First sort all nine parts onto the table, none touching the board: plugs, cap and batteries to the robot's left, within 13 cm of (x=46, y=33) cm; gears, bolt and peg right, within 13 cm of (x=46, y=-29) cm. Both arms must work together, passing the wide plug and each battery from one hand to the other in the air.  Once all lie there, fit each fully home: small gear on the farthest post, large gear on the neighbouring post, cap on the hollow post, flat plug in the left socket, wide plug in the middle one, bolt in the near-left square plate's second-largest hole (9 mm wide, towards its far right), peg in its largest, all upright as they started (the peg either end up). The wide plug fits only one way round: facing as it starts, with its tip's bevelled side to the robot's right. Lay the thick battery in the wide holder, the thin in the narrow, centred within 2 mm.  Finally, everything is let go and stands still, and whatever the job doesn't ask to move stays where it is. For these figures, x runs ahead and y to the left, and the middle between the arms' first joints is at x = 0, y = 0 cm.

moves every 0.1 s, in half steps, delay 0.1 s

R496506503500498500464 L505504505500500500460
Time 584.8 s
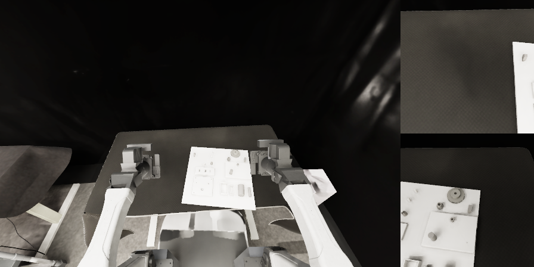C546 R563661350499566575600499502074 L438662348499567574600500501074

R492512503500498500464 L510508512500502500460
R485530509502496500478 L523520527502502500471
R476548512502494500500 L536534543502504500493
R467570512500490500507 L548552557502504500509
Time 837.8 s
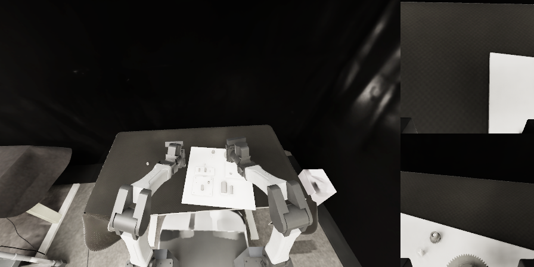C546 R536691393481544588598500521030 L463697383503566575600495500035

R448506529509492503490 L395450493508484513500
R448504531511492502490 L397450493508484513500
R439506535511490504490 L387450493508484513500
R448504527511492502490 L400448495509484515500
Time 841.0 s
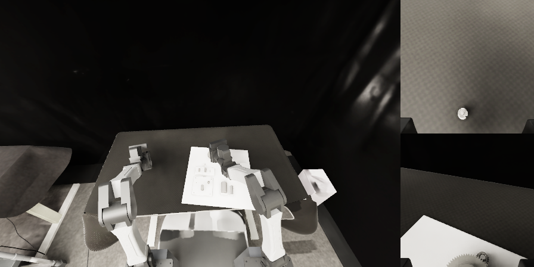C546 R513702402468538587594500534030 L414707385486568572598499520035

R498494500 L496484499
L500492498
L504502497
L504506497
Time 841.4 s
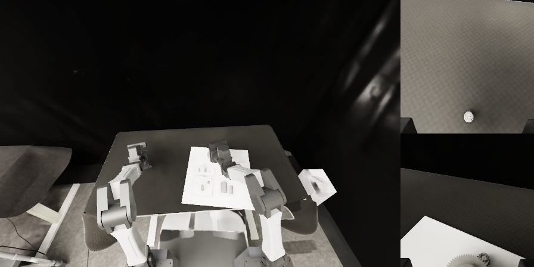C546 R513702402467537587594500535030 L412704385483566573597501522035

L504506497
L504506497
L504506497
L504506497
L504506497
L504506497
L504506497
R500504498 L502506502
R498508498498498498490 L501508504
R498510498 L498510513
R498510500 L495512521
R498514500 L493516532
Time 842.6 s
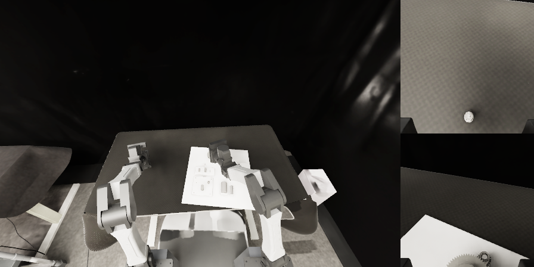C546 R513702401467537587593500536030 L412703386483566573597501522035

R498516500 L492524536498500500500
R500518502 L494534534
R498522502 L493538532498500498500
R499526504 L495538527
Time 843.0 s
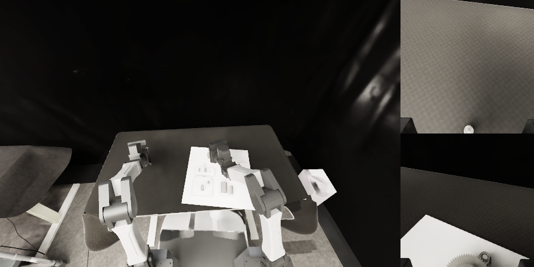C546 R513702401467537587593500536030 L411704390483566573597501522035

R499526504 L496536523
R499520504 L495526521
R499514506 L495522521
R497512507 L497522519
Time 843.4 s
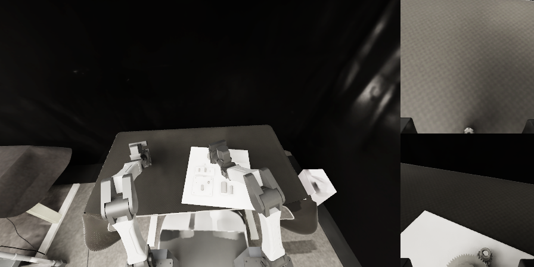C546 R513705401467538586593500536030 L411708390483567572597501522035

R497514507 L497524519
R497514507 L496528515500500500500
R499512506 L498534511
R497512507 L497532509
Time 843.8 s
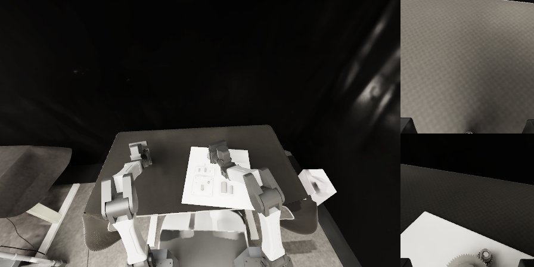C546 R513705402467538586593500536030 L411709391483566573597501522035

R497512509 L497530509
R497512509 L497526509
R497512509 L497526509
R499512506 L499528506
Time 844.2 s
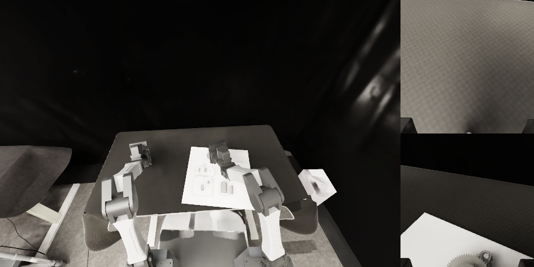C546 R512705402467537587593500536030 L411709392483566573597501522035

R499512506 L499528506
R499512506 L501524504
R499512504 L500512502
R498512502 L499498504
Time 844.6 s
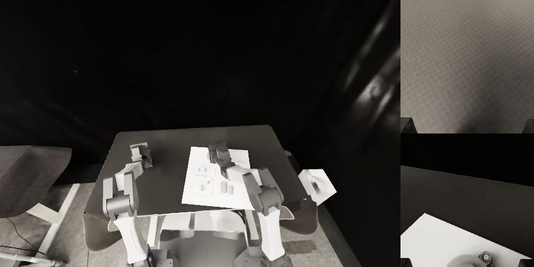C546 R512705403467536587593500536030 L411713392483567572597501522035

R500506500 L499494504
L500496502
hold
hold
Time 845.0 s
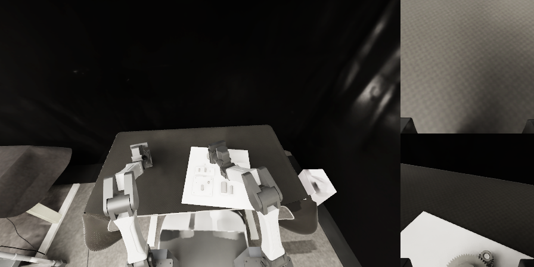C546 R512706403467537587593500536030 L410713392483567573597501522035

R502502498496500499490 L500498500500500500483
R502504498493500497490 L500500500500500500483
R502506498489500496490 L500498500500500500486
R502506498487500494490
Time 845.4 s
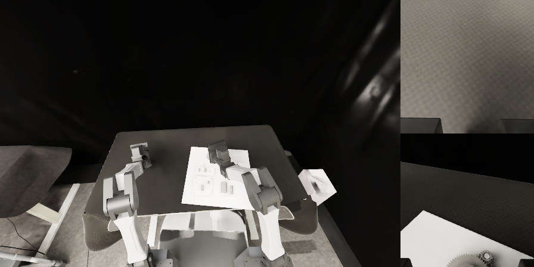C546 R512706403467539586593500536030 L410713393483567573597501522015

R502508498487500494490 L500498500500500500484
R502510498487500494490 L500500500500500500488
R500512498487500494490 L500500500500500500489
R500512498485500494490 L500498500500500500489
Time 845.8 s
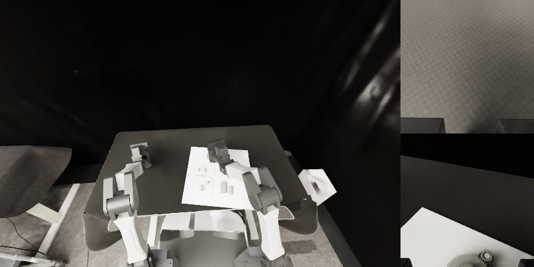C546 R512707403468545583593500536030 L410713393483567573597501522011

R502512498489502496490 L500500500500500500489
R502510498493500497490
R502510498
R502512498
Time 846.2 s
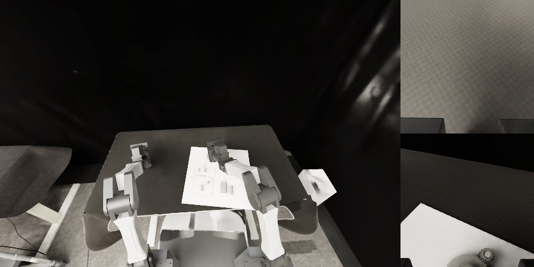C546 R512708403469549581593500536030 L410713393483567573597501522011

R502514498
R502514498
R502512498
R501510496
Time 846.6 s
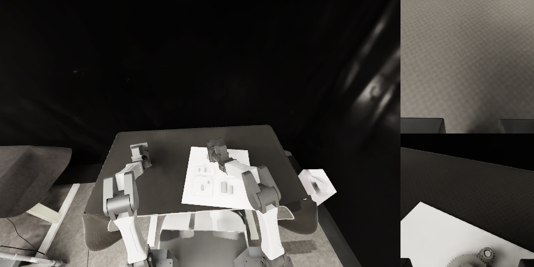C546 R512708403469550581593499536030 L410713393483567573597501522011

R501510496
R501510496
R502508498
R502508498
R502508498
R502508498
R501506496
R502504498
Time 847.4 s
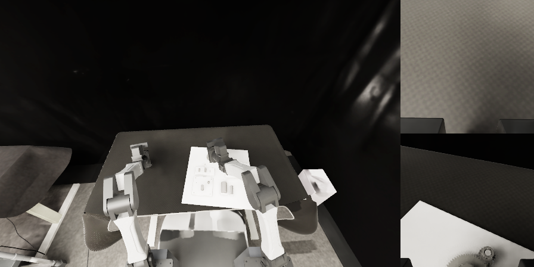C546 R512709403469550581593499536030 L410713393483567573597501522011

R502504498
R502504498
R502504498
R502504498
R502504498
R502504498
R502504498
R502504498
R500496500498502500520 L500494500
R500488502498502500520 L500490500
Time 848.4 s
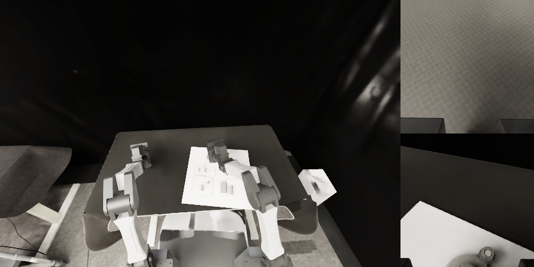C546 R512709403469549581593499536030 L410713393483567573597501522011

R500482502498502500519 L500480500
R499474504 L500468500
R497466507 L500450500
R497462509 L501436496
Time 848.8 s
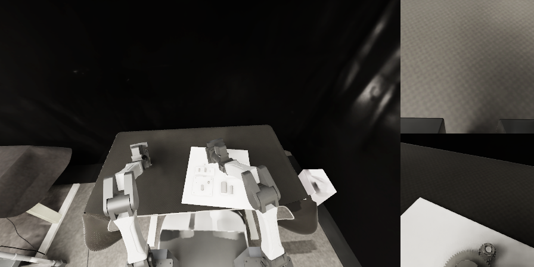C546 R512710403469551580593499536048 L410712393483566573597501522011

R499452508 L513422492500502500490
R499440508 L524410488500504500490
R507424503 L547406488502510502490
R514410498502506502500 L567410487504514501490
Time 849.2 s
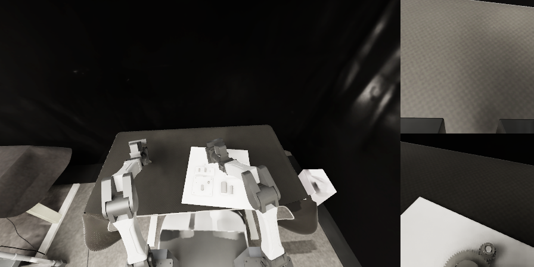C546 R512710402469552579593499536048 L411703393483566574597501522011

R526400487504508501526 L593430486504520501490
R536390486507512503526 L605446484504522499490
R538388485511512504514 L596464480502520500490
R554398481509516505500 L591480472500520500490
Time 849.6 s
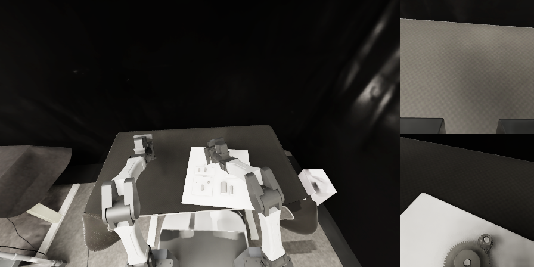C546 R514706398470556578593499536076 L423694395489561578599501513011

R567414474509520503500 L592488470500520500490
R576422469507524503500 L597486473502520500490
R559430480507520503500 L574482479504516499490
R561426479509522503500 L573476486508516501490
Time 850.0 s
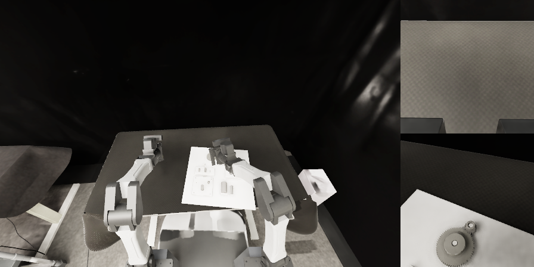C546 R522701392474557578595500532074 L436694392497562578600501503011

R567424476509524503500 L575474487510516500490
R581424462509528503500 L589472489512518500490
R567426478511524502500 L573474490512516500490
R567426478511524502500 L576474491512516498490
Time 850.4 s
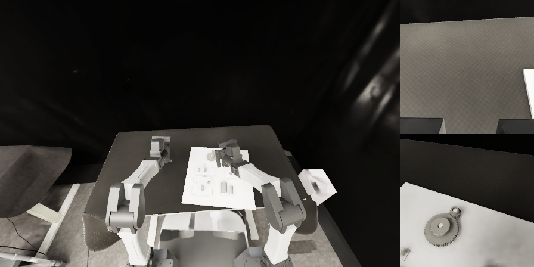C546 R532698385481559579597500524074 L450694391506561579600501492011

R571430474509524503500 L574474492512516498490
R582434460506526501500 L587474489514518498490
R568438472508524501500 L571476490512514498490
R566436472508524501500 L577480487512516498490
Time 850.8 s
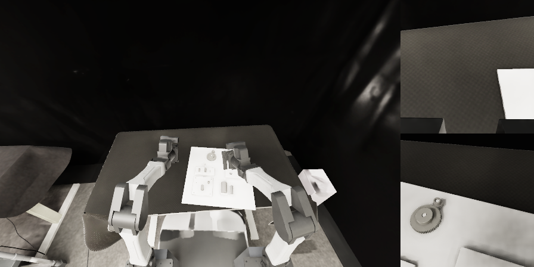C546 R541695379487560579599500516074 L462694390513558580599501484011

R568438468508524501500 L575480489511516496490
R581440454506526501500 L585484490513518496490
R568442468508524501500 L567486491510514496490
R568440470508524501500 L569492490510514496490
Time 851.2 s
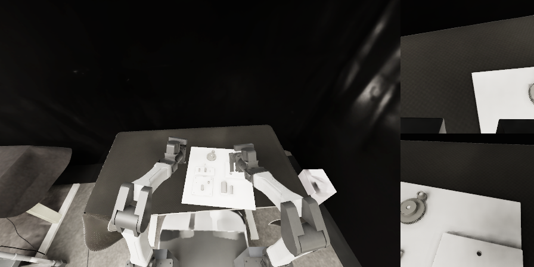C546 R550692373494561579600500508074 L473692390520554582597501475011

R569444466506524501500 L567500491508514497490
R581446452504526501500 L577508489508516497490
R565448465506522501500 L563512487504512497490
R563448463506520501500 L561526488502512500490
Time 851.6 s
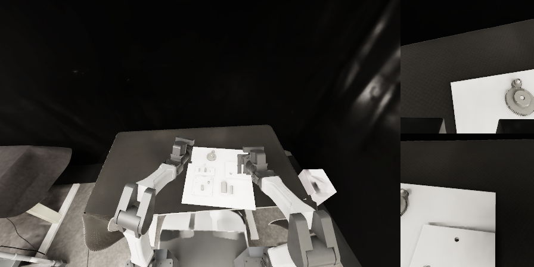C546 R560689367501562579600500499074 L483689390527549583595501468011

R564450461506520501500 L557534488500512500490
R574452449504522499500 L565540489500514500490
R582448445504524499500 L567542487500514500490
R578446444504522499500 L561538488502514498490
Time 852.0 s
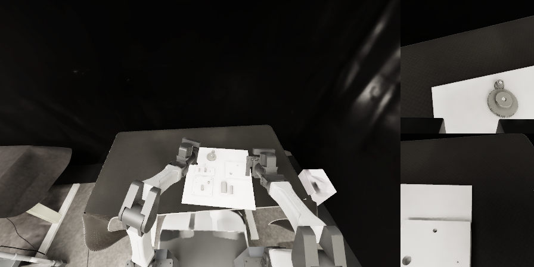C546 R569687362507563577600500491074 L490692389531548582593501464011

R568452448504518499500 L549532492504510497490
R568456444502516500500 L539532493504508499490
R566458444500514500500 L535538490502508500490
R557460452502512500500 L531538489498508500490
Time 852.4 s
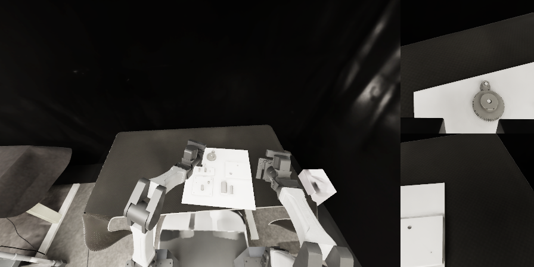C546 R581684354516564575598500479074 L497695390536546581591501460011

R548460457502510498500 L522540488498506500490
R536460463504506497500 L516538487
R533460468506504497500 L514534487
R527458477508504497500 L514532485
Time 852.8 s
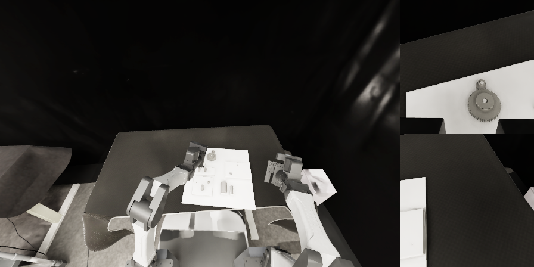C546 R588683347521567572596500472074 L498698390537545581591501459011

R523456482508502497500 L514532485
R520458484508502497500 L512534486
R520456486509502494500 L512536486496504503490
R520450488511502494500 L509536484494504503490
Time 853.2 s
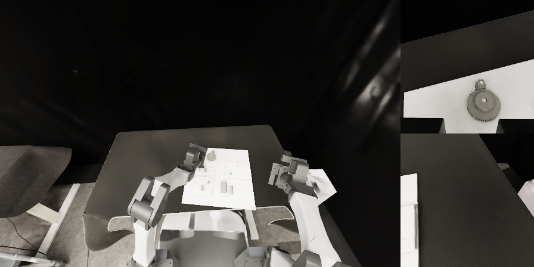C546 R592683344522569569595501469074 L499699390537544582591501458011

R515448493513502494500 L509534484494504503490
R517450493511502494500 L509534484496504503490
R517450493511502494500 L509536484
R515450495511502494500 L509536484494504501490
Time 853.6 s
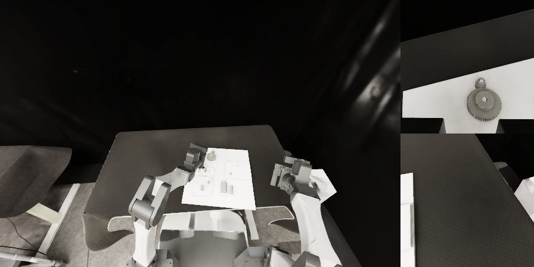C546 R594683342522569569595501468074 L499700390537544582591501458011

R512448500513500492500 L509534484494504503490
R507448505513500492500 L509528484
R507446505515500491500 L509526484
R507446505515500493500 L509526484
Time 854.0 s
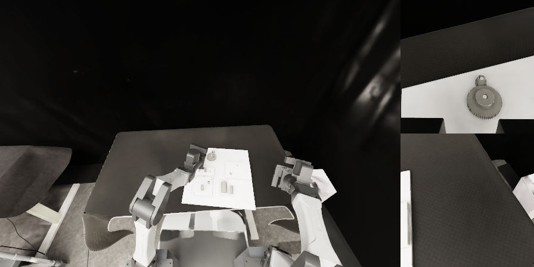C546 R594683341523570568595501468074 L499702390537545581591501458011

R509446505515500493500 L509526484
R507452507513500494500 L510524486
R507464507509500494500 L507516491
R503482506 L503506495
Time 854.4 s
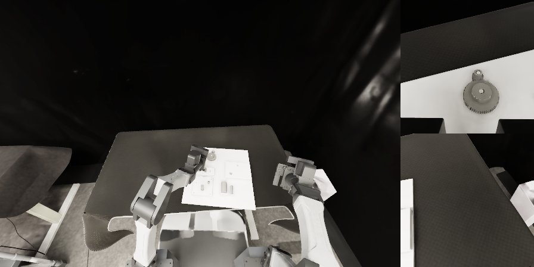C546 R595677342524565572595500468074 L500705388538547580590501457011

R502496502
hold
L500496502
L500496502
L500496500
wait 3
L500496500
hold
L500500500
L502504500
L502508500
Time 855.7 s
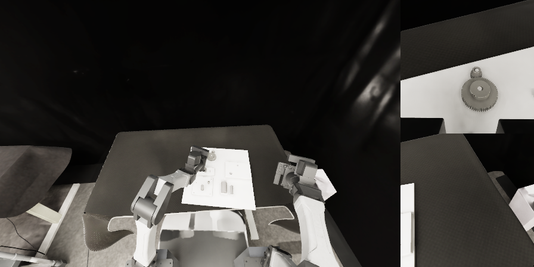C546 R595676342524564573595500468074 L500705388538547580590501457011

L502510500
L502514500
L502516498
L502520498
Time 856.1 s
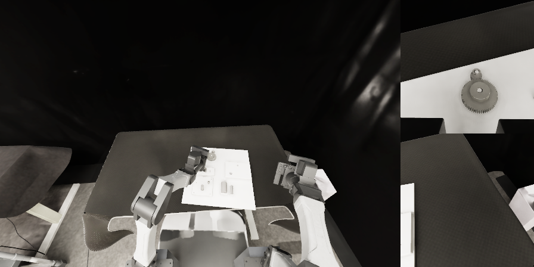C546 R595676342524564573595500468074 L500705388538546580590501457011

L502524498
L502524500
L502524500
L502522500
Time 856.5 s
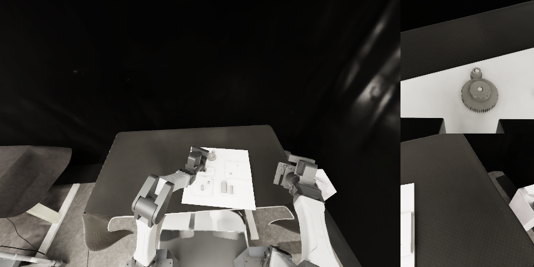C546 R595676342524564573595500468074 L500706388538546580590501457011

L502522500
L502518500
L502518500
L502516500
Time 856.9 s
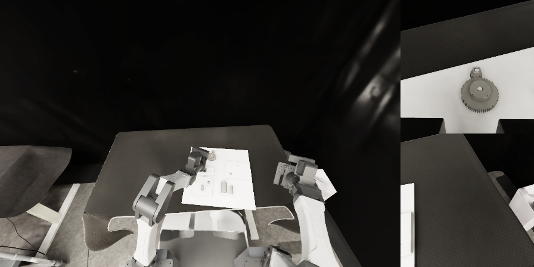C546 R595677342524564573595500468074 L501707389538546580590501457011

L502516500
L502514502
L502512502
L502512502
L502510502
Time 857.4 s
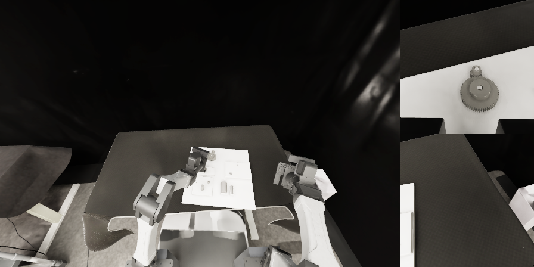C546 R595677342524564572595500468074 L501708389538546580590501457011

L502510502
L500508502
L500508502
L502508502
L500508502
L500508502
L500508502
L500508502
L500508502
L502508502
L500508500
L500506498492500503490
L497504496485500507490
L499504496479500510490
L499506496478500512490
